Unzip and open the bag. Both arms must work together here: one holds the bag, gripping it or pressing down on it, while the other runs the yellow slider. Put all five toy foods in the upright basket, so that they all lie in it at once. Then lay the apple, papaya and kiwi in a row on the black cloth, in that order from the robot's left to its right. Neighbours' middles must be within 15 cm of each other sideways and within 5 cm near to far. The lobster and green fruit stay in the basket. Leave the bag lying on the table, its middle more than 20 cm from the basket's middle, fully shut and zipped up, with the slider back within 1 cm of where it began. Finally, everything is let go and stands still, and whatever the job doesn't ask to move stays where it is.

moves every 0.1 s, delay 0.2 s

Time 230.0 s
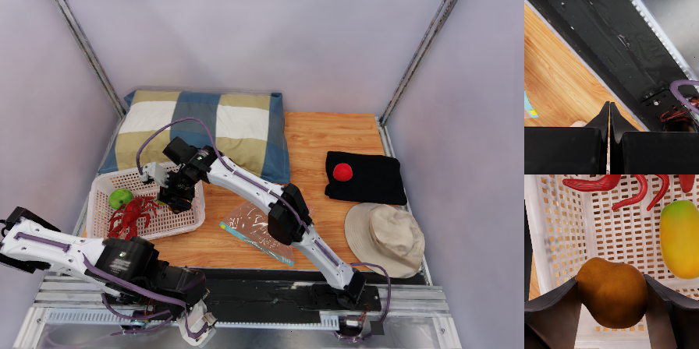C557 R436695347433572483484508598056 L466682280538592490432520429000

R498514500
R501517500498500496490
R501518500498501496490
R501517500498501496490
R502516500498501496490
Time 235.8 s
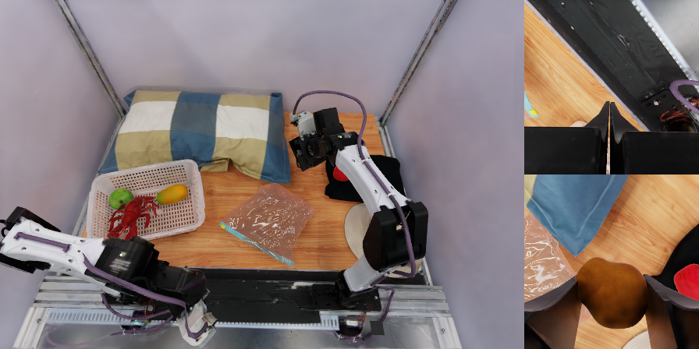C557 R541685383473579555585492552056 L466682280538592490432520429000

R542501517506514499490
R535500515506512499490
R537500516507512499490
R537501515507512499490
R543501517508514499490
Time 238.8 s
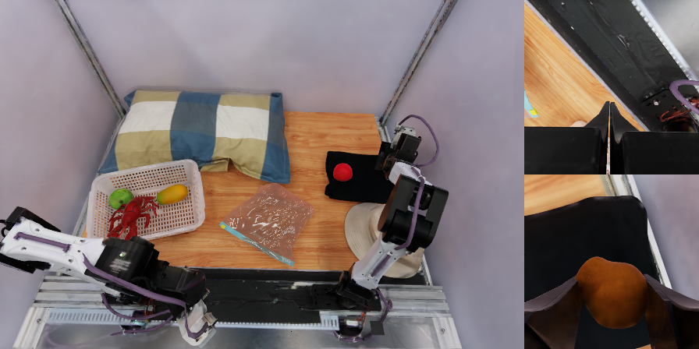C557 R621708394535564569593486466056 L466682280538592490432520429000

R503520506
R502520506
R502520505
R503519504501500500490
R503518504
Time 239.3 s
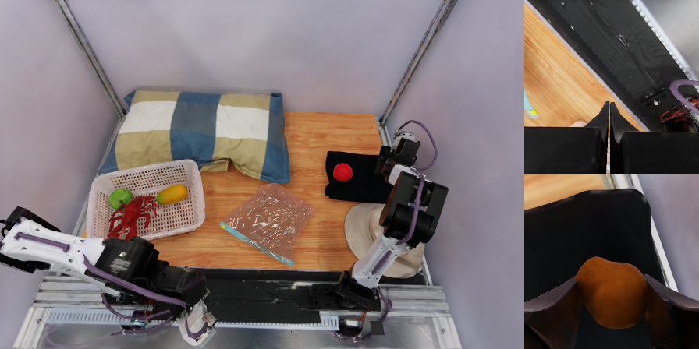C557 R622714395535564568593487465056 L466682280538592490432520429000

R503517504
R503516503
R502515503
R502513503
R502511503
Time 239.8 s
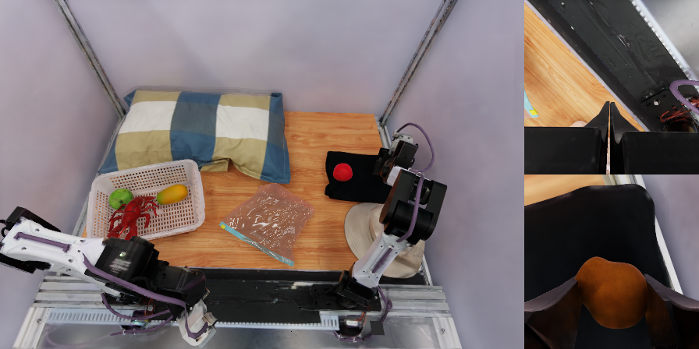C557 R622717395534564568593487465056 L466682280538592490432520429000

R502511503501500500524
R502511502501500500524
R502510501500500500523
R501506500
hold
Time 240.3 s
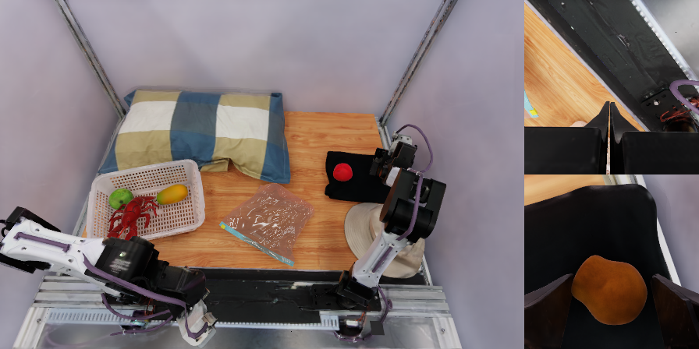C557 R623719395535564569593487465077 L466682280538592490432520429000

hold
hold
hold
hold
hold
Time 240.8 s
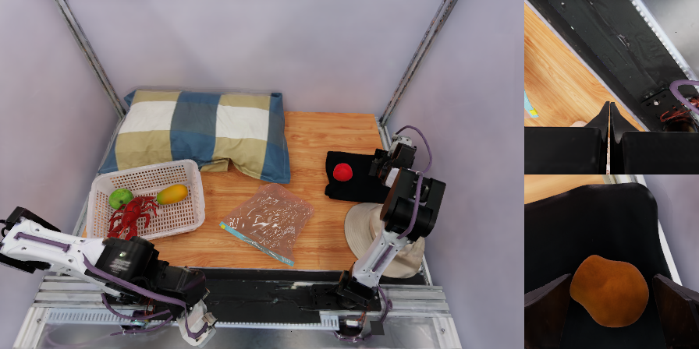C557 R623720396535563569593487465078 L466682280538592490432520429000

hold
R498495498499500501506
R496489497498500502506
R494475496497501502505
R493460497497501502500
R493451499
R496446503501501498500
R496453505502501497500
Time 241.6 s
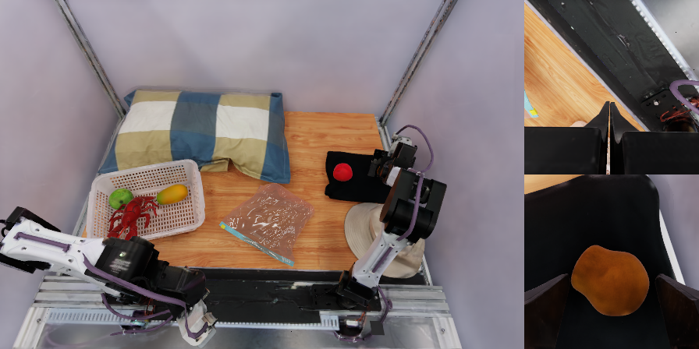C557 R622718394533567566593488465084 L466682280538592490432520429000

R495463503501501497500
R481468504500498496500
R468467505501495495500
R459462506502492494500
R454462505502490494500
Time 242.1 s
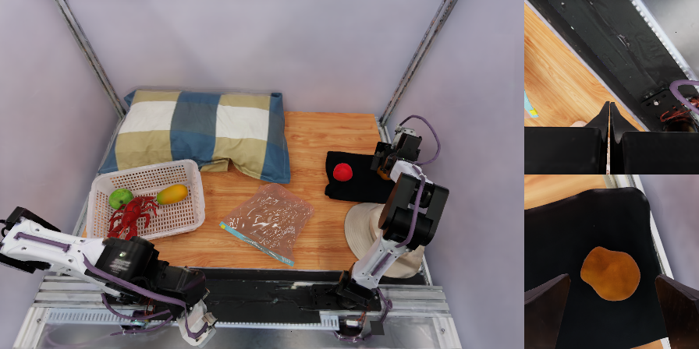C557 R620709394534567566593487466084 L466682280538592490432520429000

R454469499500489495500
R454478494497489496500
R466488492495491497500
R465489491495491497500
R463488491496490497500
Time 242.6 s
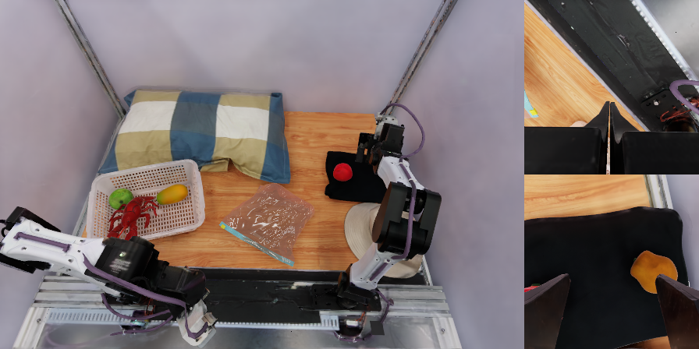C557 R603698398526563573597485479084 L466682280538592490432520429000

R456484492496488496500
R464483493498490496500
R464483492498490497500
R465484492498490497500
R458483492497488497500
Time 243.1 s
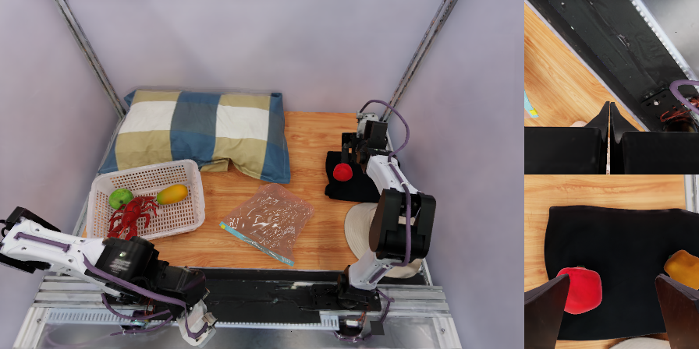C557 R588696397517565574598483492084 L466682280538592490432520429000

R464484493498489497500
R464482494499489497500
R464478495500488497500
R457475495501486498500
R463475497502488498500
